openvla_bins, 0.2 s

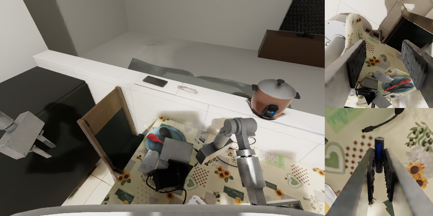R 230 280 811, -7 67 74, 87 -31 37, 9. L -505 191 692, 30 67 68, -12 -68 73, 42. Base. Camera 850, -1 -73 -68

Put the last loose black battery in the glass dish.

141 92 174 143 121 130 0 128 128 128 128 128 128 115 128 128 128
